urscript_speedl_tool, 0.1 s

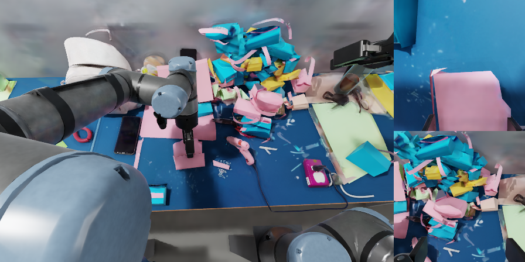R 333 317 316, -2 87 49, 100 0 4, 87. L -11 701 272, 6 89 -45, -11 45 89, 76. Camera 743, 2 90 44, 100 -3 0

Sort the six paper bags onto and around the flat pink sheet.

speedl(in_tool([0.000, 0.000, 0.000, 0.00, 0.00, 0.00]), a=5) # right
rq_move(0) # right
speedl(in_tool([0.001, 0.003, -0.034, 0.00, 0.00, 0.00]), a=5) # left
rq_move(35) # left
